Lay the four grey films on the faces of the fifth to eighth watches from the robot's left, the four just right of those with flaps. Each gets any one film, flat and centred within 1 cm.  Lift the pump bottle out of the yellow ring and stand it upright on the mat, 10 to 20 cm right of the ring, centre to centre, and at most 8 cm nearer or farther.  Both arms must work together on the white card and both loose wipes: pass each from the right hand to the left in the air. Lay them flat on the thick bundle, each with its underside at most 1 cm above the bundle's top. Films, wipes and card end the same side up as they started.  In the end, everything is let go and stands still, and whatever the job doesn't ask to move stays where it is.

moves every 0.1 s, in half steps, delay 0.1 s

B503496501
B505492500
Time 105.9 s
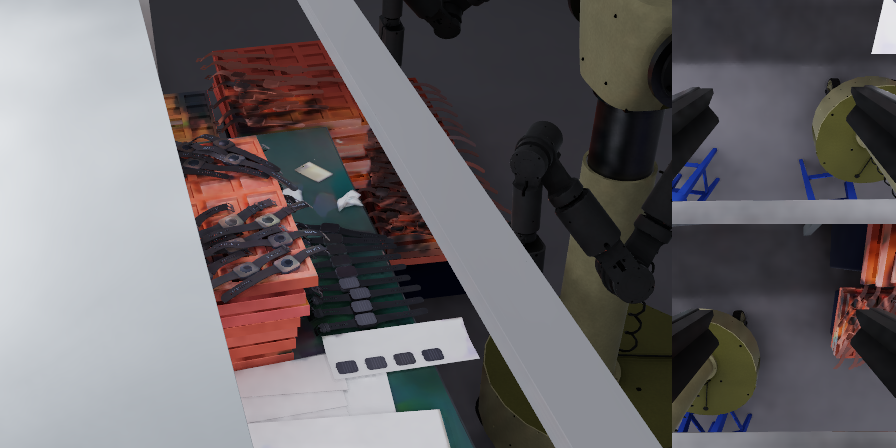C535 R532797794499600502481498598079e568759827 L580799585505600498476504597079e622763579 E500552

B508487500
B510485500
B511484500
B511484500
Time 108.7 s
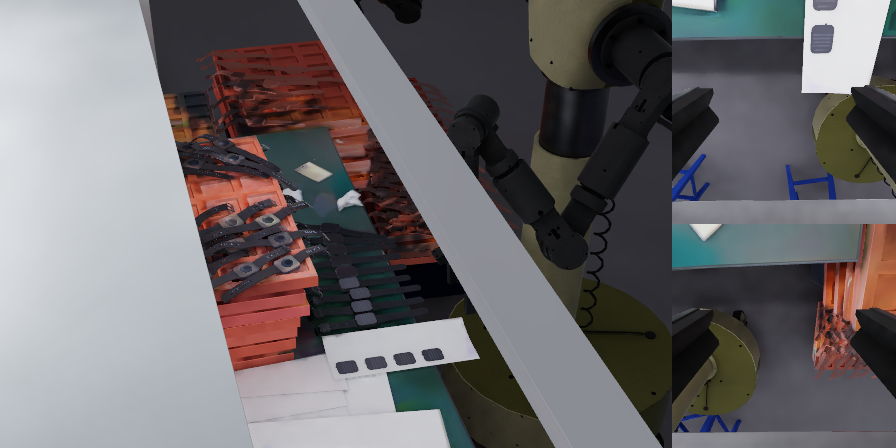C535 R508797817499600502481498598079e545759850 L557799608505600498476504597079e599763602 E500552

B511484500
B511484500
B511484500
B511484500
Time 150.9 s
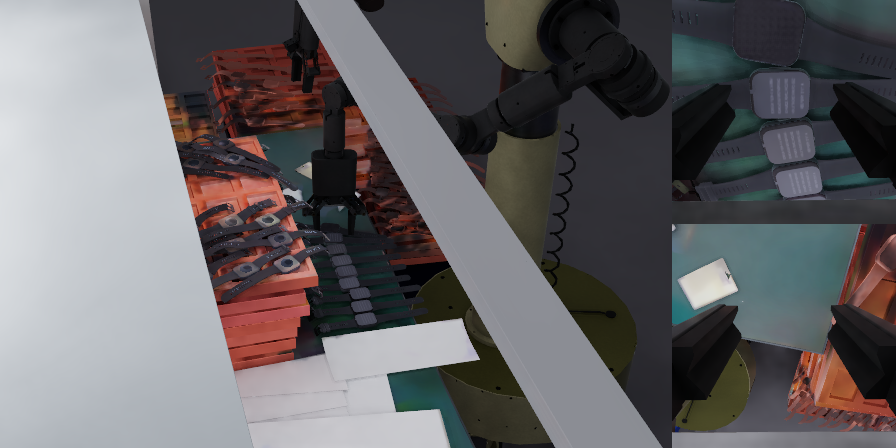C535 R475800812487599489451503587057e522758863 L499835714500600500600500503063e557750669 E500552

R441512382485460519500 L514458474525484506500
R440512382486462517500 L522472458537476508500
R440512382486462517500 L525488444547470511500
R446516392488464518500 L529494443547470511500
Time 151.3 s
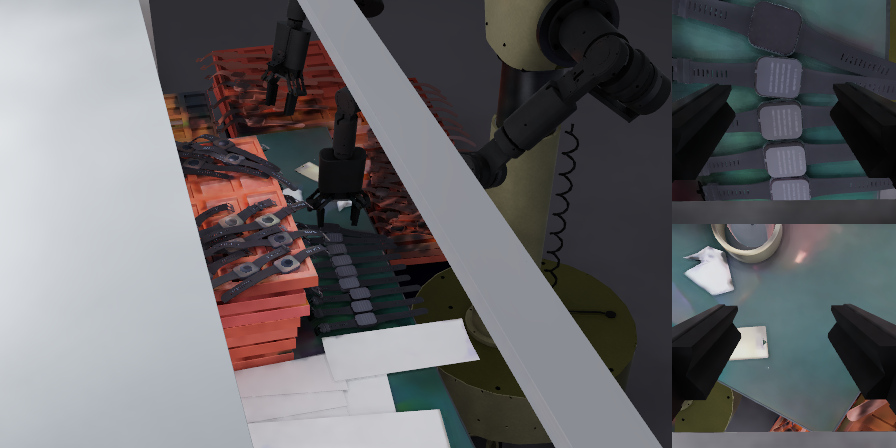C535 R463803790480595476429503571057e521758855 L501828709492597522598504517063e564760653 E500552

R454516406488468516500 L526492448543470510500
R465520429492478508500 L520492457533476507500
R474526443495488505500 L518496467528482504500
R478530452 L511496480520488504500
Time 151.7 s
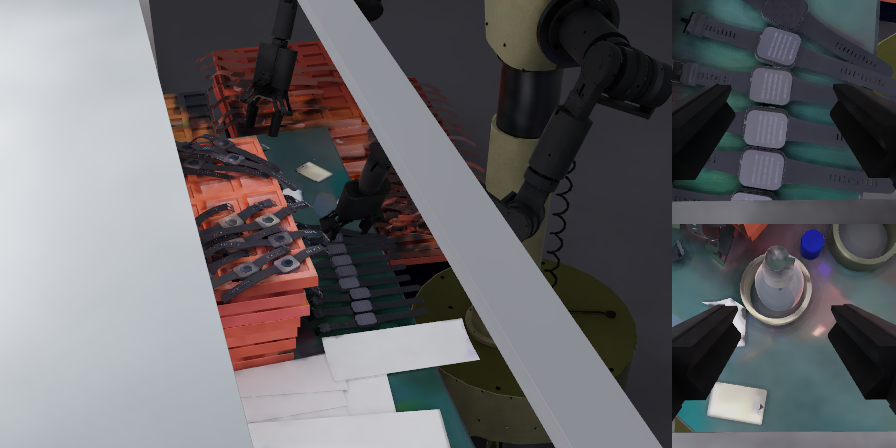C535 R454807772478591465416500554057e520757846 L506826698479586547593502538063e584775635 E500552

R480534461 L507498487512492503500
R488528473 L503498495
R492518480
R496510491
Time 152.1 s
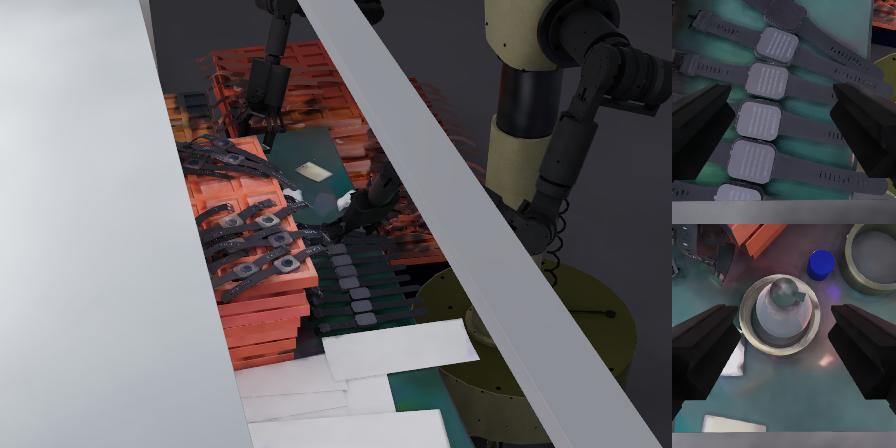C535 R451813764477590464415500553057e520756840 L508826696476582552591500542063e592778632 E500552

hold
hold
hold
R495514495
R490528490
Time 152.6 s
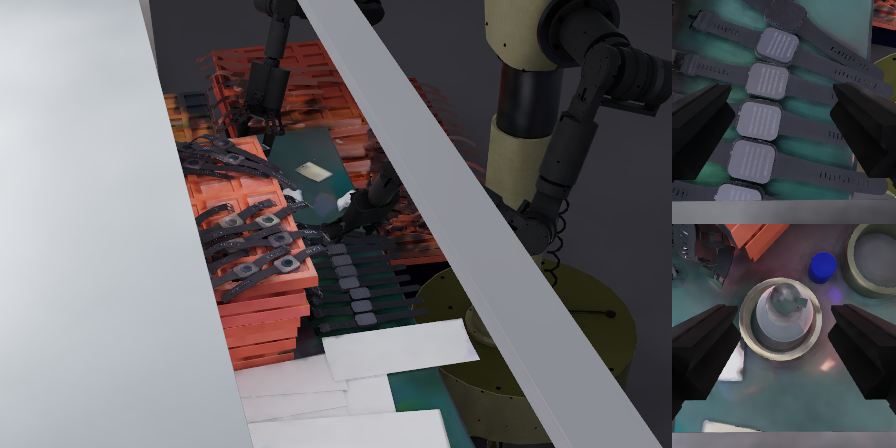C535 R450814763477590464415500553057e520756839 L508826696476582552591500542063e592778632 E500552

R491536486
R489542483
R491534486
R494522488
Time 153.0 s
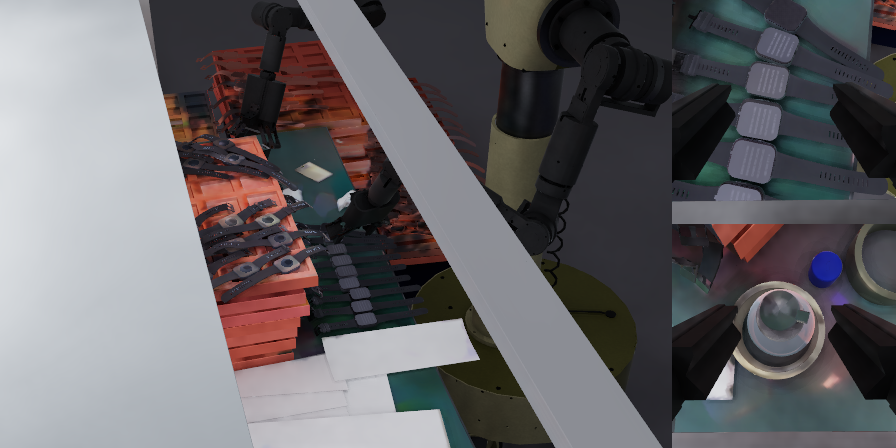C535 R448822760477590464415500553057e521756836 L508826696476582552591500542063e592778632 E500552

R497512493
hold
hold
hold
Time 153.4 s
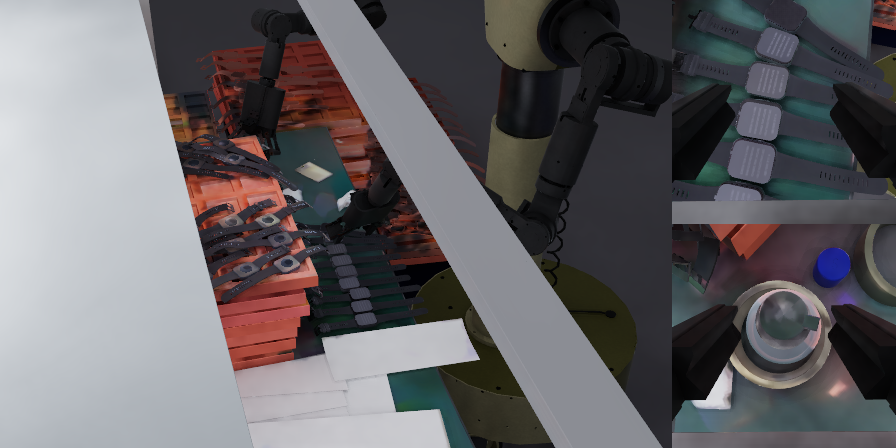C535 R447825759477590464415500553057e521756834 L508826696476582552591500542063e592778632 E500552

R500500500500500500493
R500500500500500500493
R500500500500500500487
R500500500500500500487
R500500500500500500487
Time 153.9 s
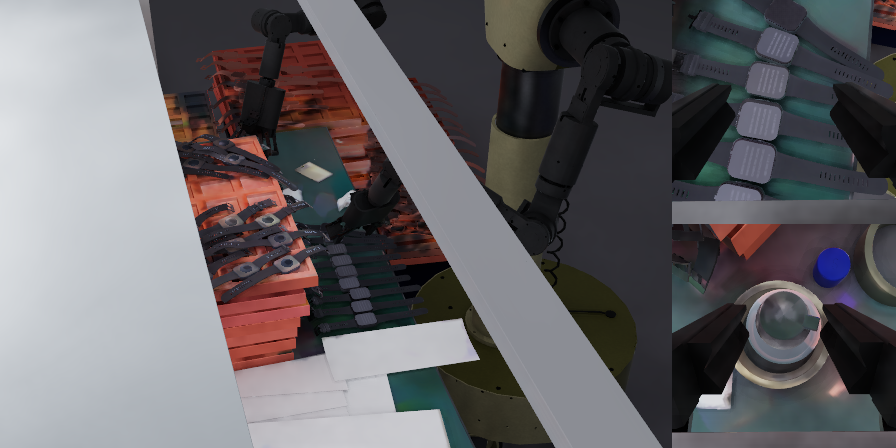C535 R447825759477590464415500553044e521756834 L508826696476582552591500542063e592778632 E500552

R500500500500500500487
R502502500500500500487
R500500500500500500489
R500500500500500500493
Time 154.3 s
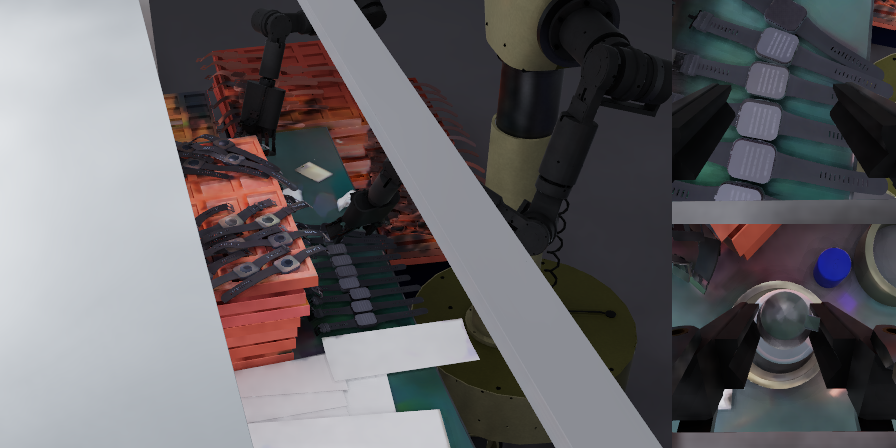C535 R448825759478590464415500553032e521756834 L508826696476582552591500542063e592778632 E500552

R500500500500500500493
R500500500500500500493
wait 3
R505490503
R511482505
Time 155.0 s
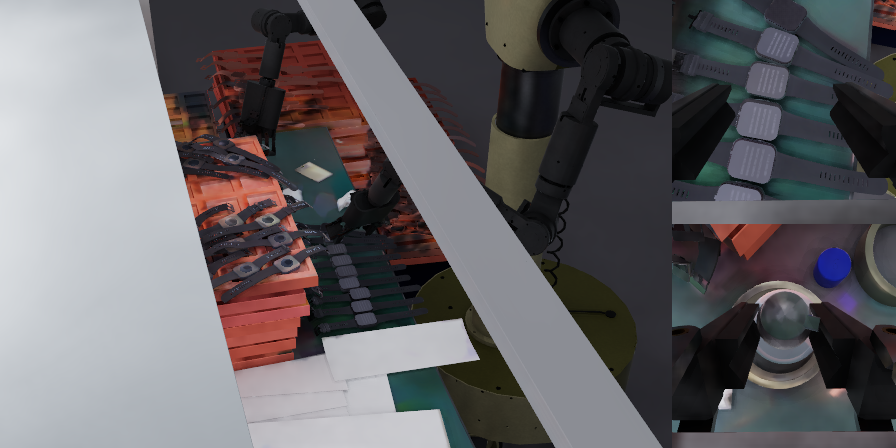C535 R448824759478591464415500553032e521756834 L508826696476582552591500542063e592778632 E500552

R510466502
R508454502
R494440525
R484436550
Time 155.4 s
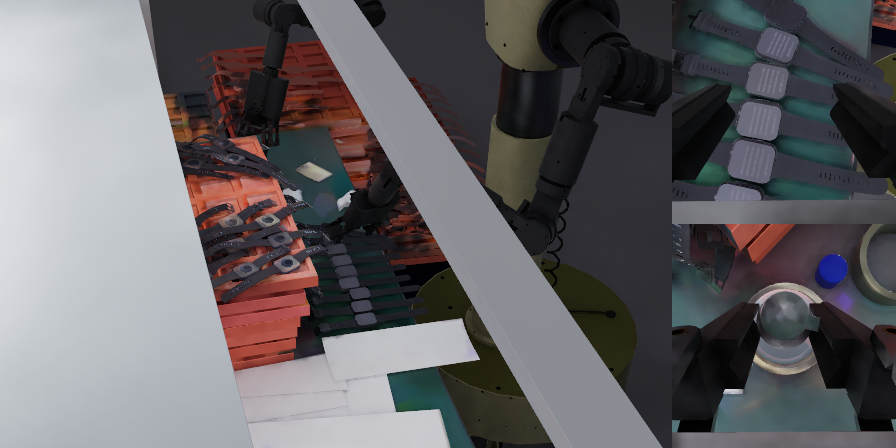C535 R450817760478591464415500552032e520756837 L508826696476582552591500542063e592778632 E500552

R474462584
R467492609
R465502615
R467502616
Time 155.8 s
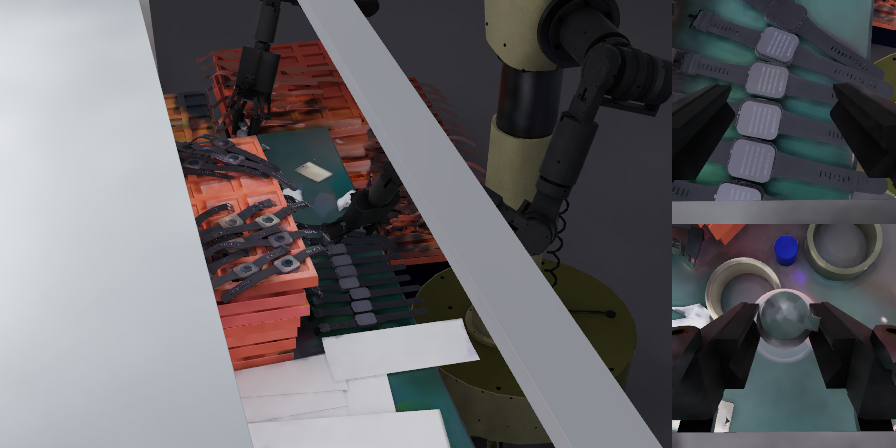C535 R444810779478591464415500552032e518754848 L508826696476582552591500542063e592778632 E500552

R474526584
R483550556
R494554525
R499548506
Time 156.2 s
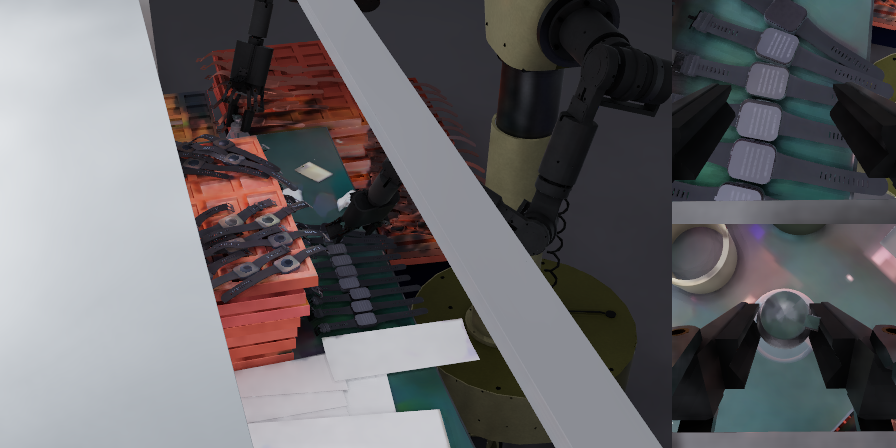C535 R439819796478591464415500553032e519756857 L508826697476582552591500542063e592778632 E500552

R500534500
R502524500
R500516498
R500514498
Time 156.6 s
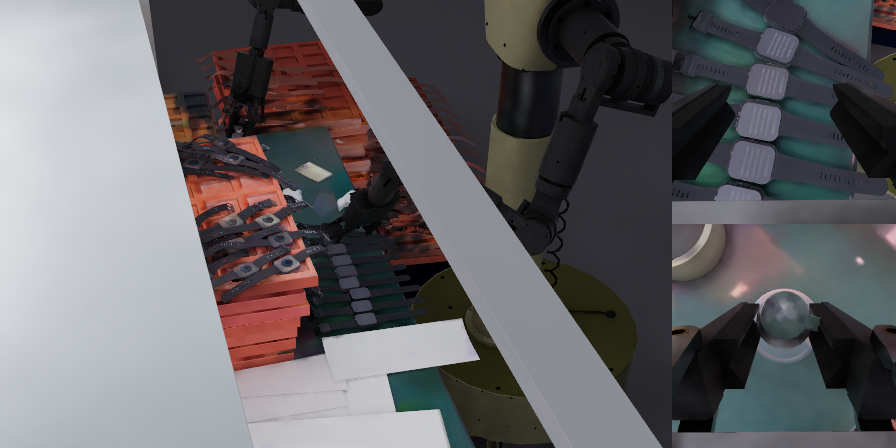C535 R439825797478591464415500553032e521758857 L508826697476582552591500542063e591778632 E500552

R500506500
R500502500
hold
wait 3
R500500500500500500523
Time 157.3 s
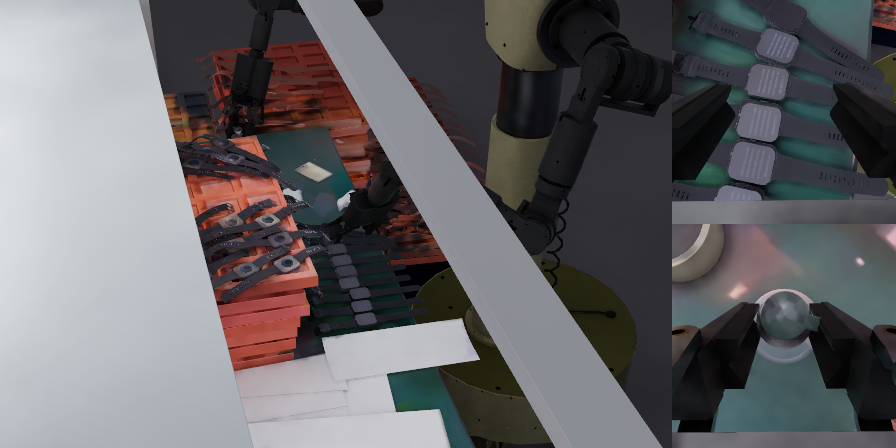C535 R439825796477591464415500553032e521758857 L508826697476582552591500542063e591778632 E500552

R500498500500500500523
R500500500500500500519
R500500500500500500505
hold
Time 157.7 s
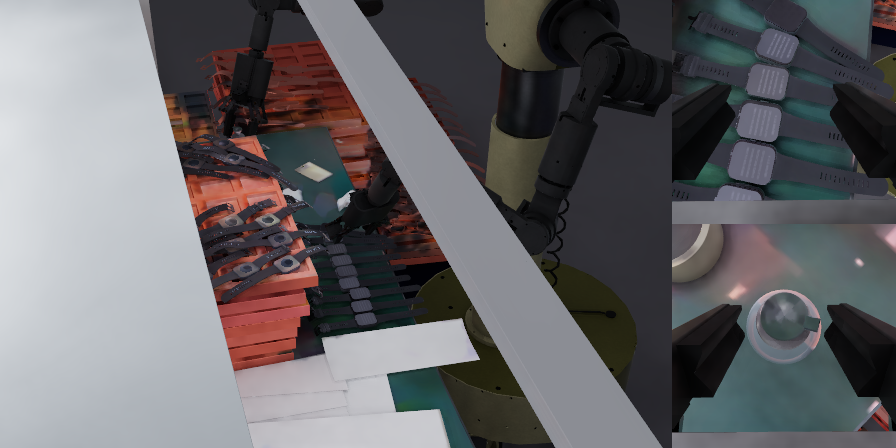C535 R438824796477590464415500553053e521758857 L508826697476582552591500542063e591778632 E500552

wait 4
R503486505
R508474510
R521448525502502498500
R534424539
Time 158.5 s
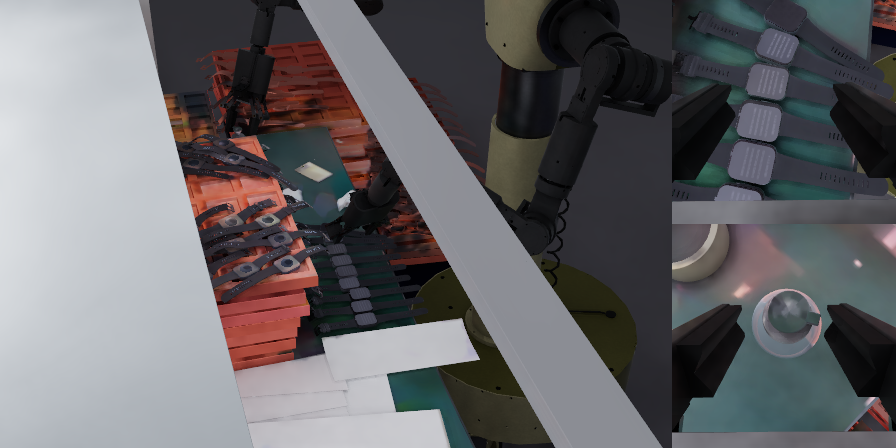C535 R441819798478591465415500553053e522758861 L508826697476582552591500542063e591778632 E500552

R571458532507506495500
R603498524513512489500
R602522474513510489500
R591528426512508491500
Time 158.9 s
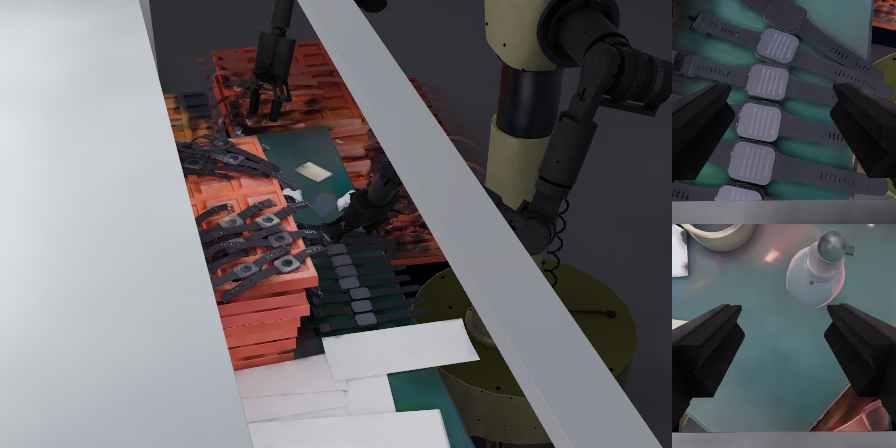C535 R456813802480594471420501559053e524760865 L507826697476582552591500542063e591778632 E500552

R586528411513510489500
R584528410513510489500
R585528406512508490500
R585526406512508490500
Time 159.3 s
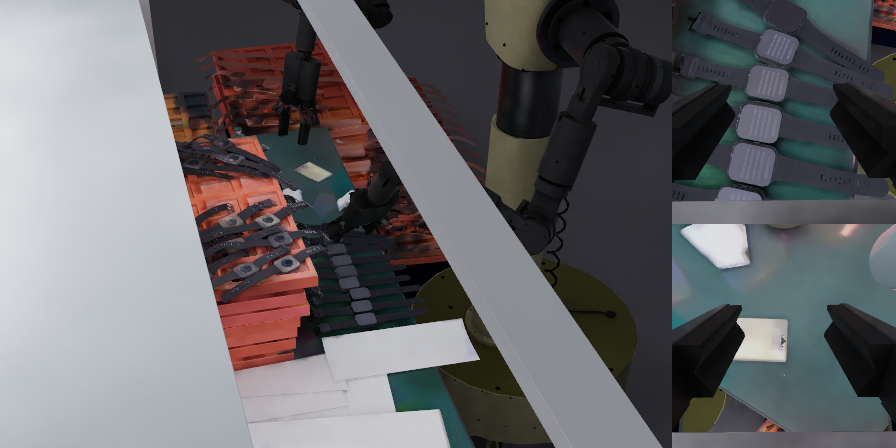C535 R475820785486597482425502566053e527764850 L507826697476582552591500542063e591778632 E500552

R584526410510510490500
R584526410510510490500
R582524408510510490500
R579524413512510490500
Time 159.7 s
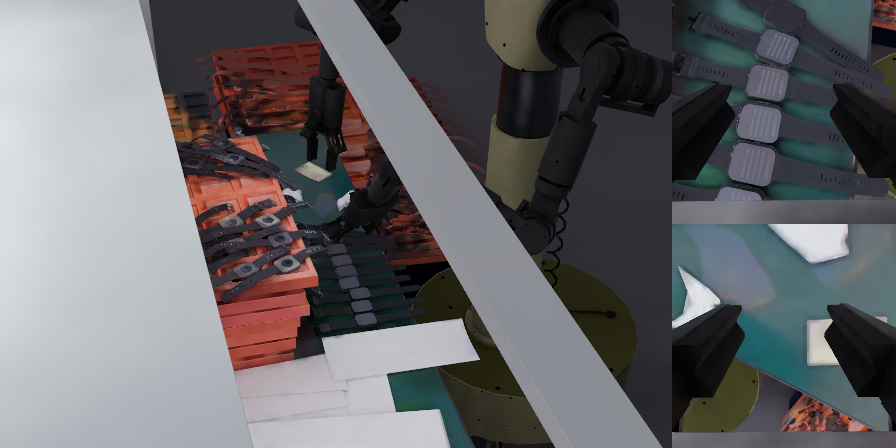C535 R495827763494600493432501573053e532765828 L507826697476582552591500542063e591778632 E500552

R565530431510508490500
R549534445508506492500
R525536473505504495500
R506534493502502498500
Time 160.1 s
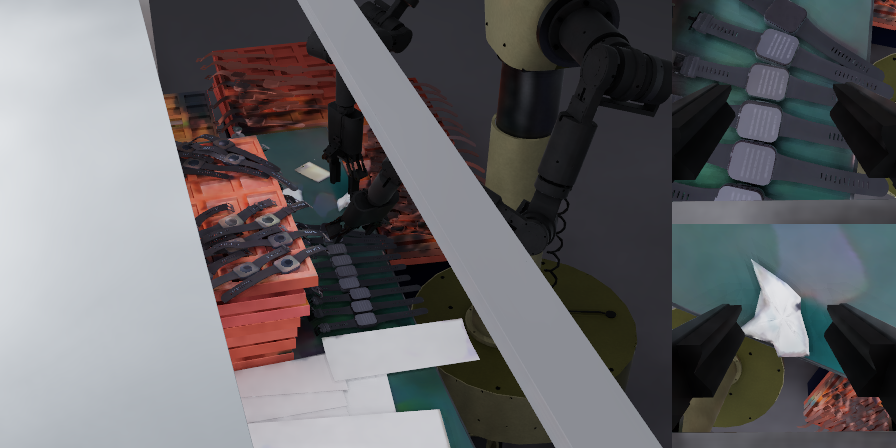C535 R505833752499600499436500577053e536763815 L507826697476582552591500542063e591778632 E500552

R500530502
R500520500
R500510500e493496505
Re491494504
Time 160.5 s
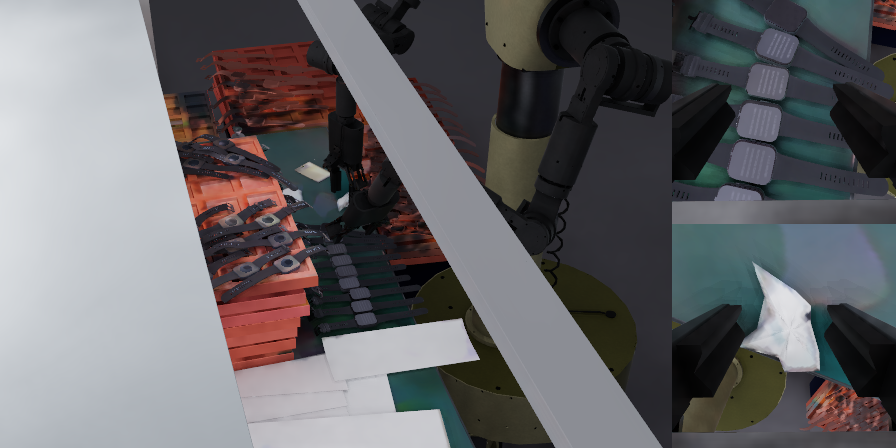C535 R506838751500600500436500577053e537763813 L508826697476582552591500542063e591778632 E500552

hold
hold
hold
R496508499
R492514498
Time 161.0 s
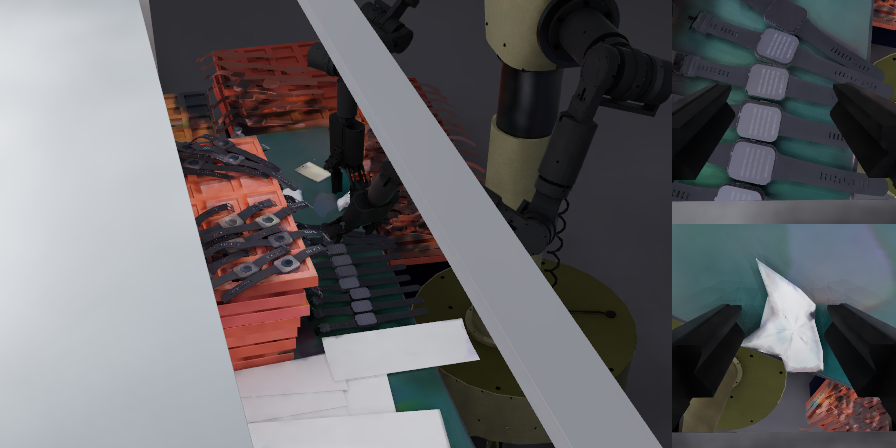C535 R506839751500600500436500577053e536762814 L508826697476582552591500542063e591778632 E500552

R494516499
R498516500
R500510500
hold
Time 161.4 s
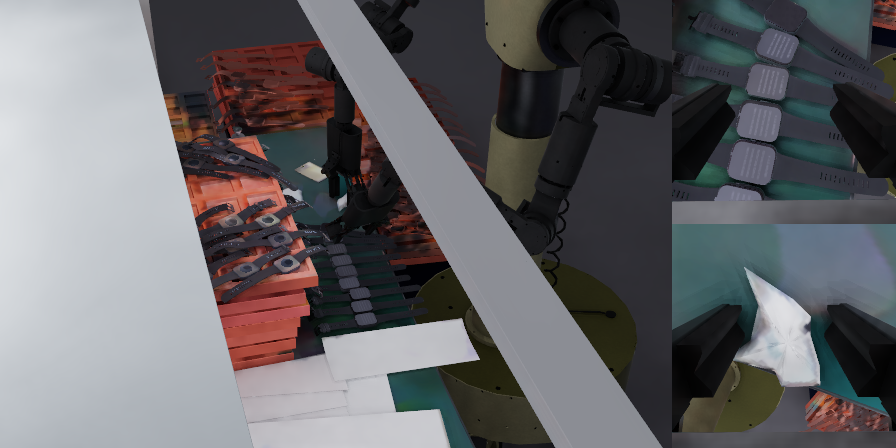C535 R504842752499600500436499577053e536762814 L508826697476582552591500542063e591778632 E500552

hold
hold
R500500500500502500495
R500500500500502500495
R500500500500500500495
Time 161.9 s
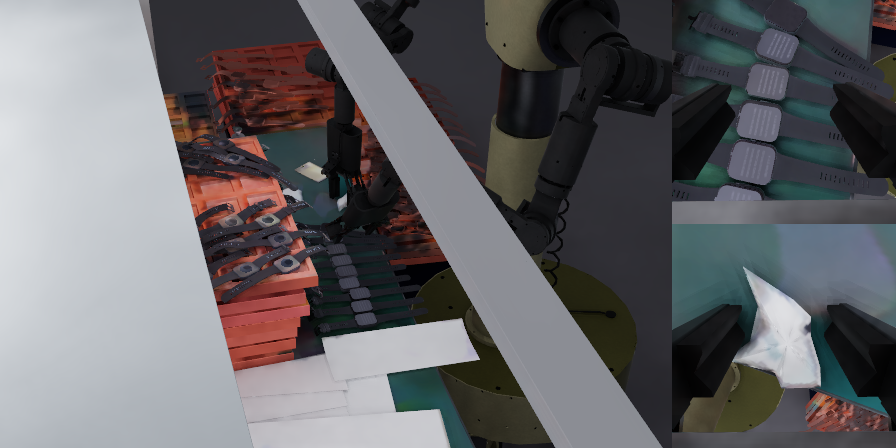C535 R504842752499600500437499577049e537762814 L508826697476582552591500542063e591778632 E500552

R500500500500500500495
R500500500500500500495
R500500500500500500495
R500500500500500500495
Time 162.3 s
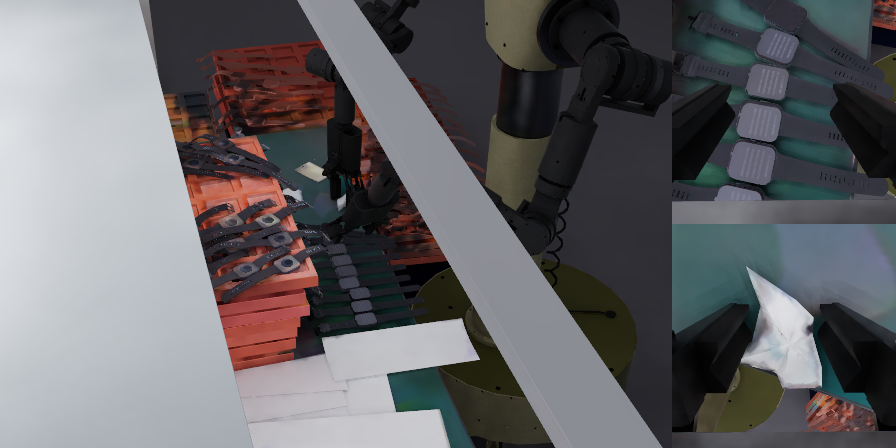C535 R504842752499600500437499577044e537762814 L508826697476582552591500542063e591778632 E500552

R500500500500500500495
R500500500500500500495
R500500500500500500495
R500500500500500500495
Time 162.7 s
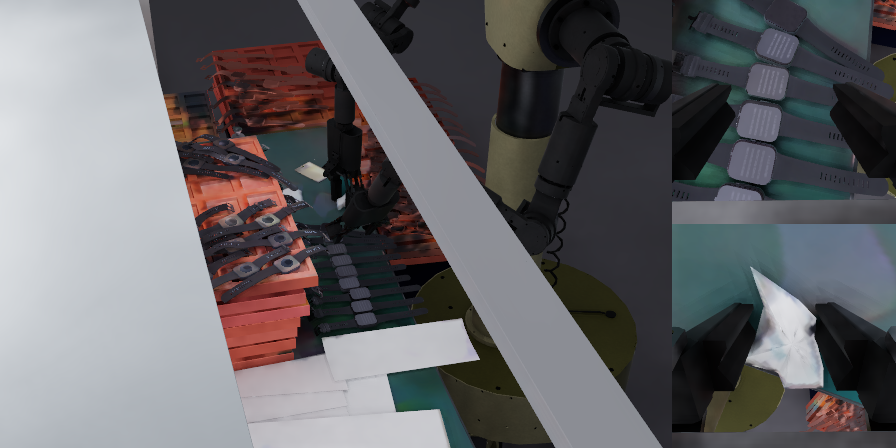C535 R504842751499600500436500577039e537762814 L508826697476582552591500542063e591778632 E500552

R500500500500500500495
R500500500500500500508
hold
hold
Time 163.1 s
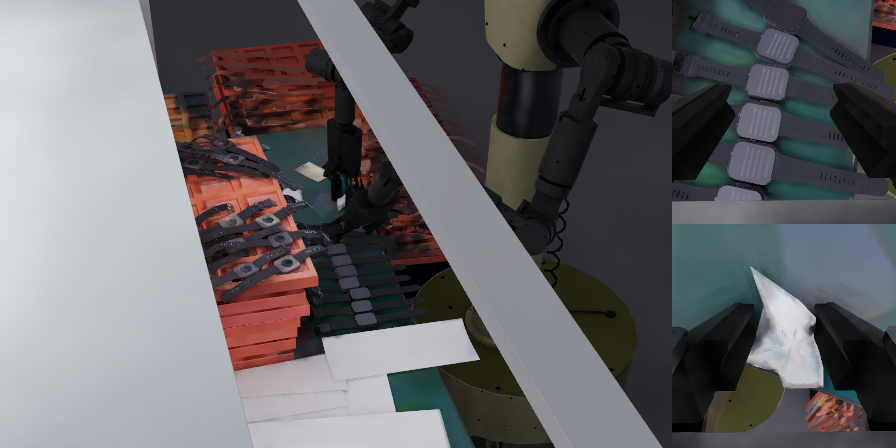C535 R504842751499600500436500577038e537762814 L508826697476582552591500542063e591778632 E500552

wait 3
R500488500 L500500500500500500495
R500478500 L500500500500500500495
R500482500500514500500 L500500500500500500495
R500488500500528500500 L500500500500500500495
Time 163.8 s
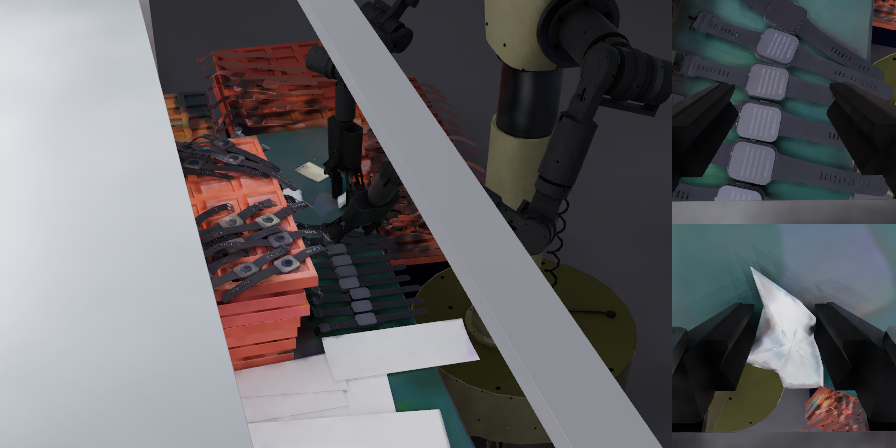C535 R505840752499600500438499579038e537762813 L508826697476582552591500542058e591778632 E500552

R500488500500544500500 L500500500500500500495
R500484500500556500500 L500500500500500500495
R500486500500558500500e499496496 L500500500500500500495
R500486498500560500500e497494495 L500500500500500500495
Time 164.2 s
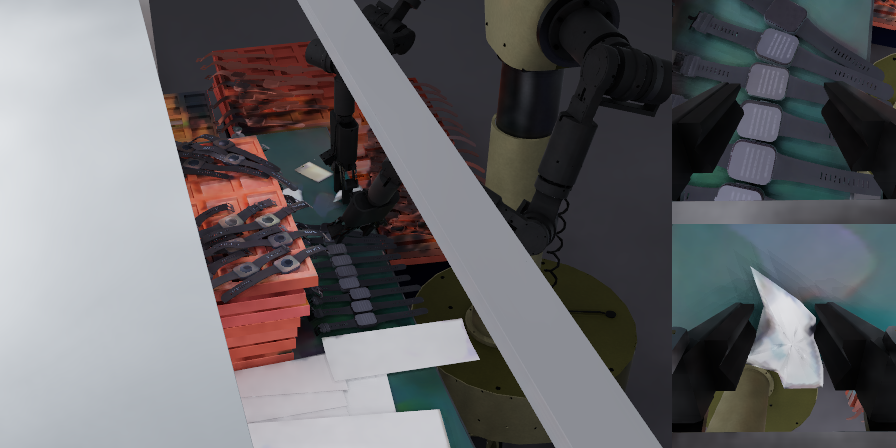C535 R504837752499600500471500596038e538762812 L508826697476582552591500542053e591778632 E500552

R497484497500560500500 L500500500500500500495
R495486497500562500500
R495486497500562500500
R495486495500562500500
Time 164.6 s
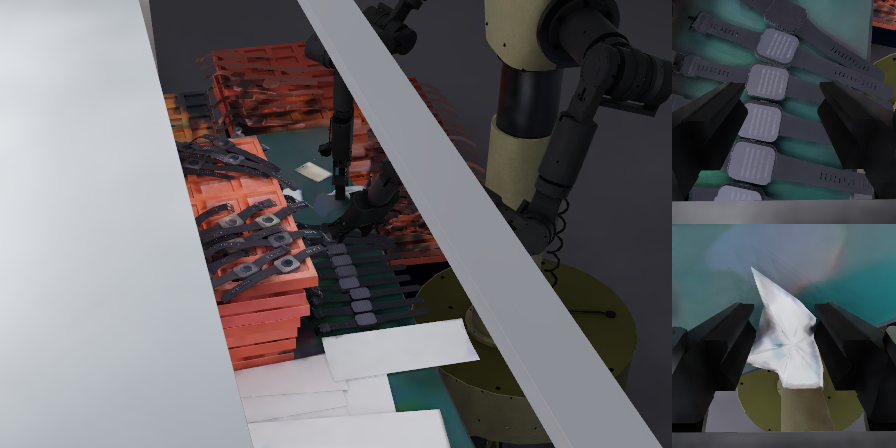C535 R503833751499600501525500597038e539762810 L508826697476582552591500542048e591778632 E500552

R495488495500560500500 L499498512
R495488495500560500500e493490494 L501496525502498500500
R493486494500560500500e491488496 L502488554507496504500
R491484494500560500500 L503484579509494506500
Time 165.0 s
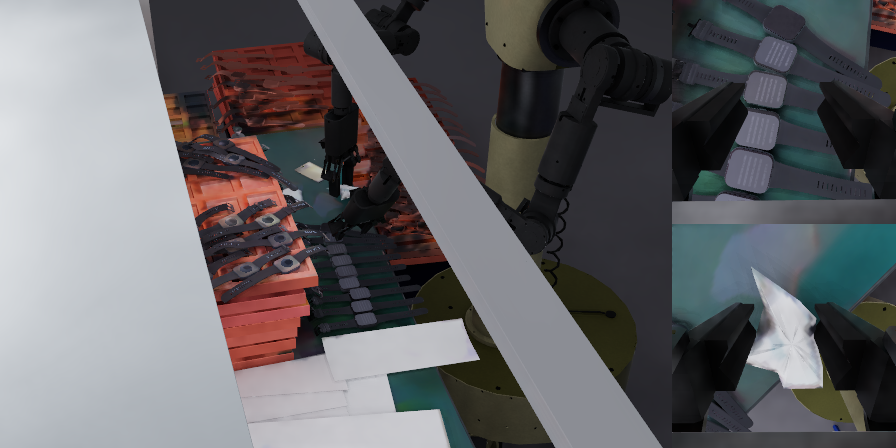C535 R502831750499600500563500578038e540761807 L507825700475581553590500543048e592779634 E500552

R493488496500560500500 L506480600511492507500
R495488495500554500500 L506478608513492507500
R497490495500544500500e492492498 L504478608513494507500
R497492497500536500500e487492505 L503480597511494507500
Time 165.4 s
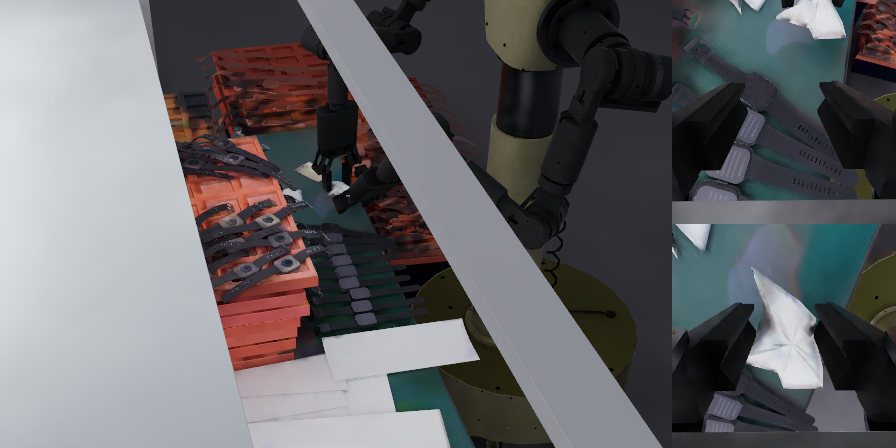C535 R501828749499600500590500544038e540759804 L508820721468575558588501548048e595784646 E500552

R497494497498522500500 L499496578507494504500
R498498500500512500500 L494512562506496501500
R500500500500506500500 L491518539e492498506
Re485494511 L488520524e486494491
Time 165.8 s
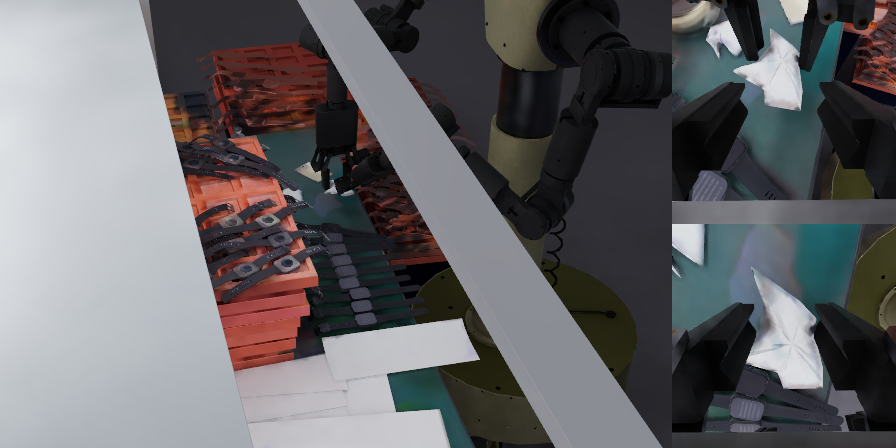C535 R500827749499600500596501529038e539758804 L508820737464571561586500551048e597786656 E500552

Re480492514 L489518514
L493512511
L497506505
hold
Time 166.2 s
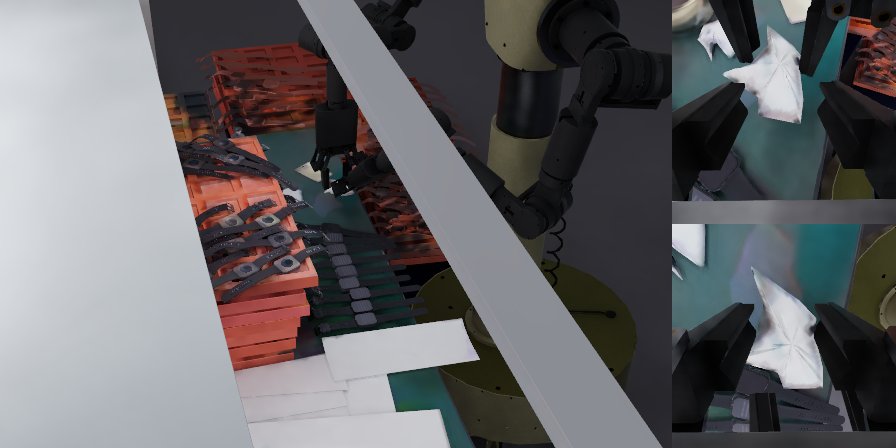C535 R500827749499600500596501529038e537757806 L506824740464571561586499551048e596786656 E500552

hold
hold
hold
hold
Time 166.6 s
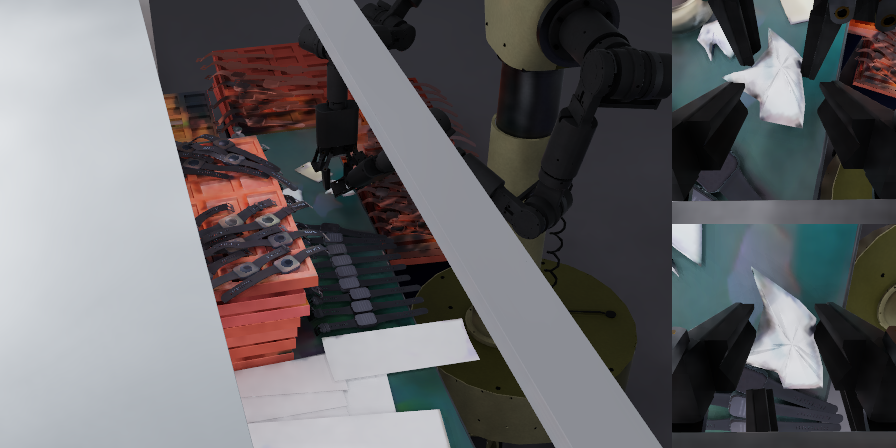C535 R500827749500600500596500529038e537757806 L506824740464571561586499551048e596786656 E500552

hold
L500504502500502502500
L497508503500504502500
L495508503498504500500
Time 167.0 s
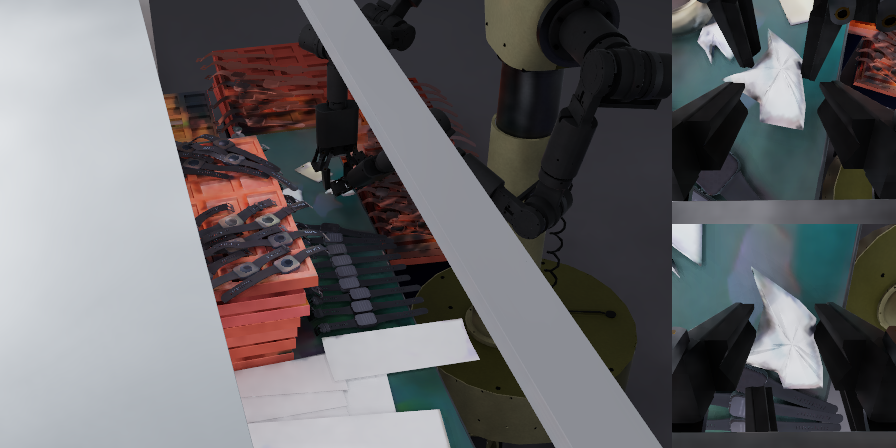C535 R500827749500600500596500529038e537757806 L506824741464570561587501550048e595786655 E500552

L495506503e483490484
L498504502e487494483
hold
hold
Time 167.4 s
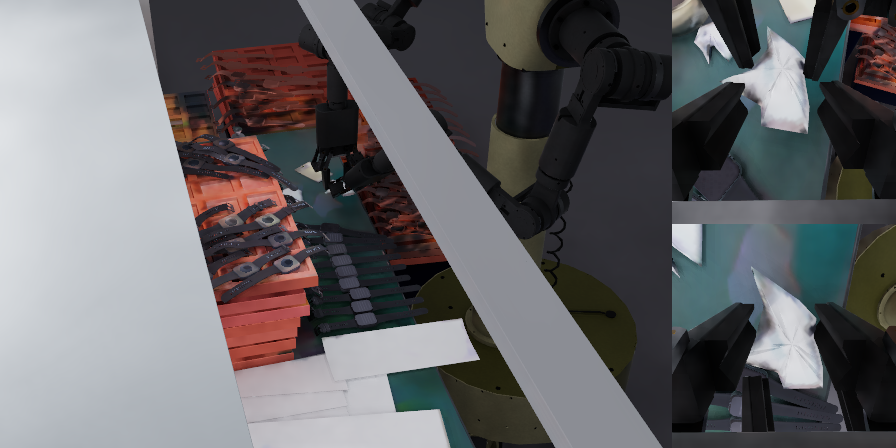C535 R500827749500600500596500529038e537757806 L505825741465571561587501549048e593785654 E500552

hold
L502502498500502500495
L503502497500502500495
L502500498500500500495
L502500500500500500495
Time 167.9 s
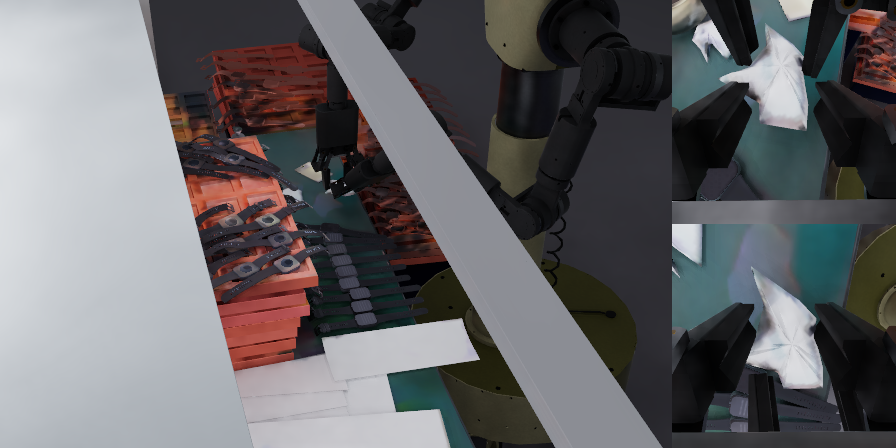C535 R500827749500600500596500529038e537757806 L505826741465571561587501549043e593785653 E500552

L500500500500500500495
L500500500500500500495
L500500500500500500495
L500500500500500500495
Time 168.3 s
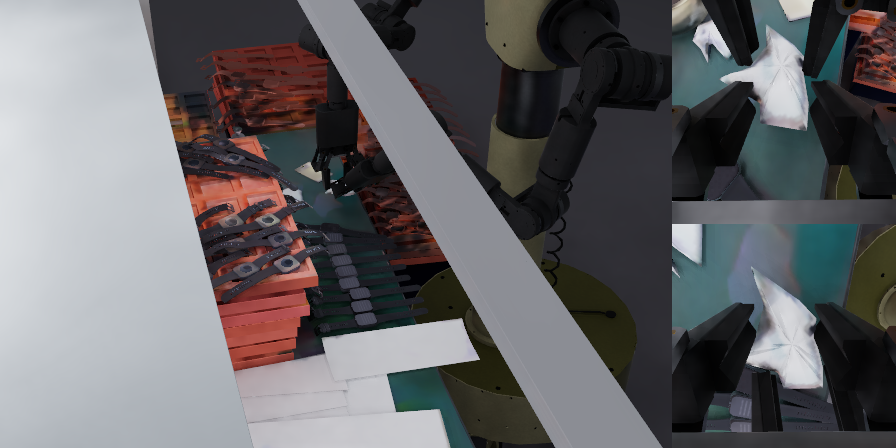C535 R500827749500600500596500529038e537757806 L505825741465571561587501549037e593785653 E500552

L500500500500500500495
L500500500500500500495
L500500500500500500495
L500500500500500500495
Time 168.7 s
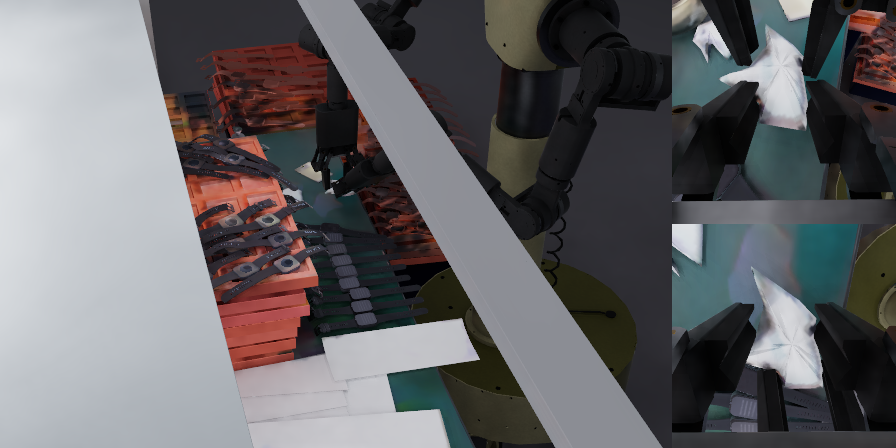C535 R500827749500600500596500529038e537757806 L505825741465571561587501549030e593785653 E500552

L500500500500500500495
L500500500500500500495
R500500500500500500517 L500500500500500500495
R500500500500500500517 L500500500500500500507
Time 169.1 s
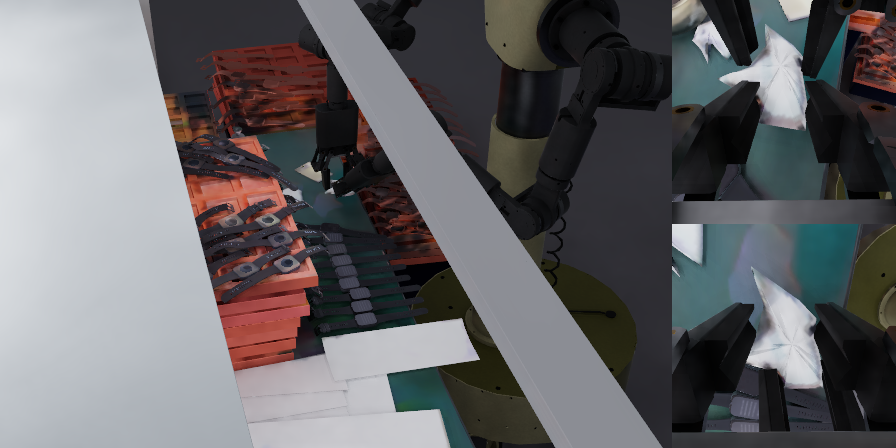C535 R500827749500600500596500529041e537757806 L505825741465571561587501549030e593785653 E500552

R500500500500500500514
hold
hold
hold
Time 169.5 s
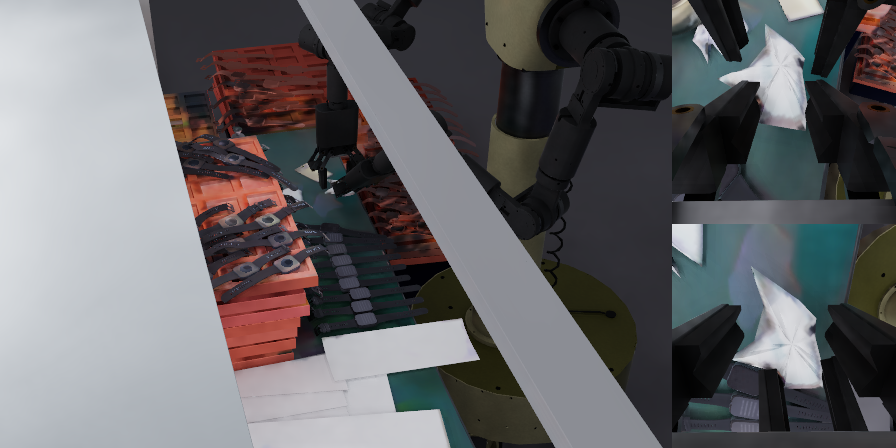C535 R500827749500600500596500529053e537757807 L505825741465571561587501549030e594785652 E500552

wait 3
R493492511 L507500485
R486484524 L514500473
R484488527500482500500 L522504437
R484494525500464500500 L527506408500502500500
R487500520500450500500e470490532 L515512387500504498500
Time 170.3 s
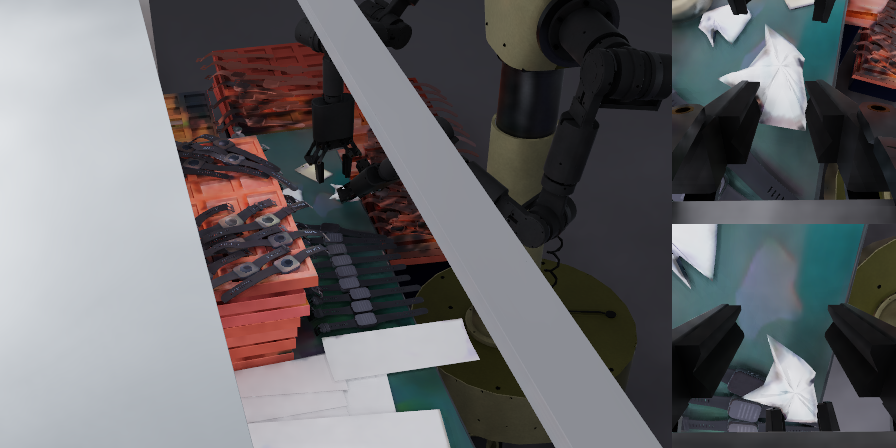C535 R498825753500600500592500538053e534757810 L509825732465571562588501548030e597785645 E500552

R490502516500442500500e471488530 L503512376
R488504516500440500500 L505512370500504500500
R489506514500440500500 L504508372
R491508514500440500500 L508506373500494498500
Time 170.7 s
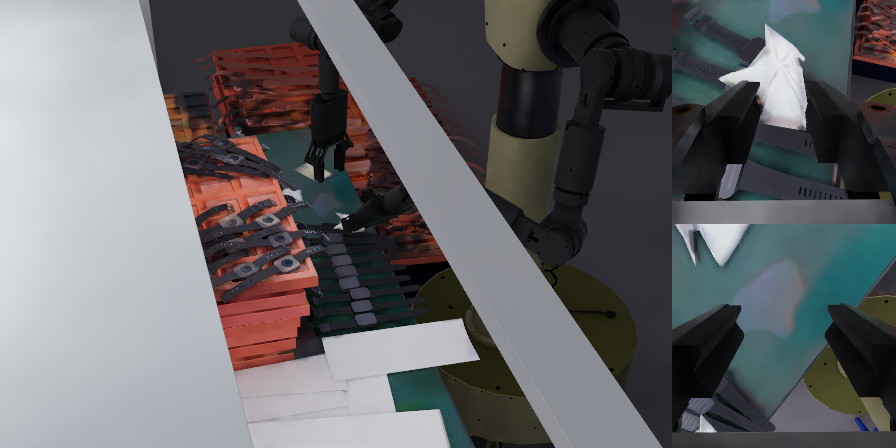C535 R496825757500600500566500575053e529756816 L511828705468571563589501545030e604781626 E500552

R490510516500440500500 L514504372500486498500
R490508516500440500500 L519504371500484500500
R489508514500442500500 L523502372500484500500
R489508514500442500500 L522502374500482498500
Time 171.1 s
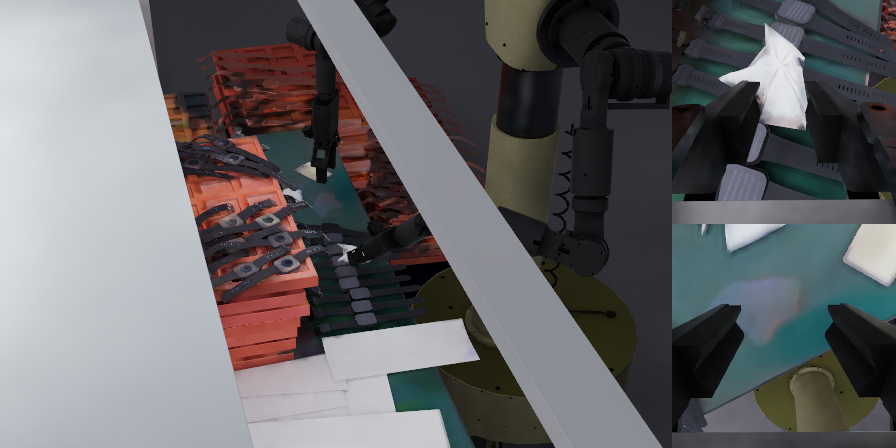C535 R493827760500600500519500598053e526754821 L514829674461571559584500554029e616775611 E500552

R490508516500440500500 L525502372500482498500
R491508514500440500500 L522502374500484500500
R488508516500440500500 L519502371500482500500
R488508516500440500500 L514500372500478498500
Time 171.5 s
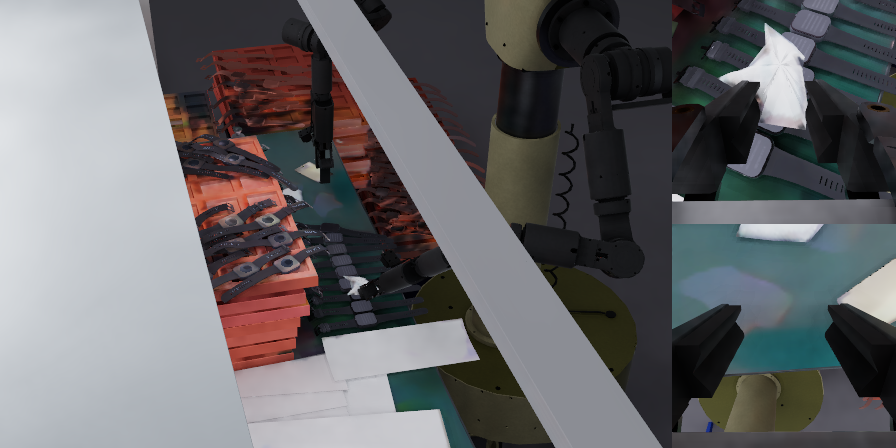C535 R492829763500600500477500597053e523753824 L518828650455570555578501563029e627770603 E500552

R491508514500442500500 L512500374500474498500
R491510514500440500500 L507500370500470500500
R489510514500440500500 L503500369498466498500
R489508512500440500500 L500500371498466498500e519502506
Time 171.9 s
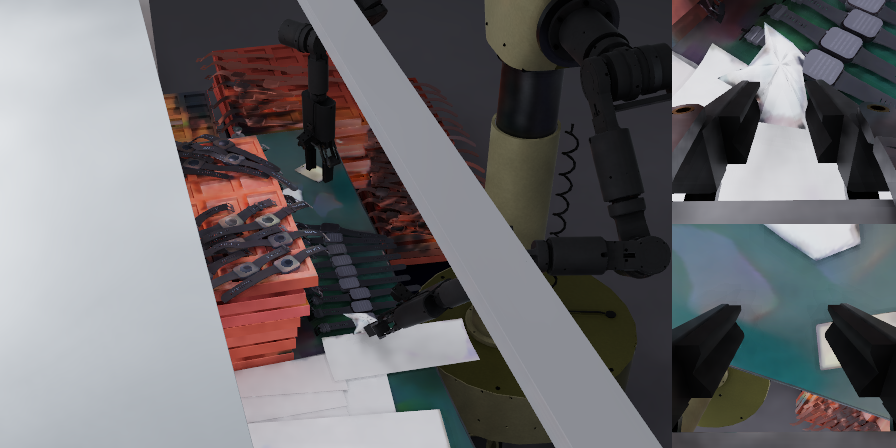C535 R490831766500600500435500576053e521751828 L519828623445571544563500578029e635766600 E500552

R487506511500440500500 L498500370498466500500e510504508
R488506510500442500500 L492498373500466500500
R486506507500444500500 L488498370500464498500
R464514504500466500500 L464496377500462498500
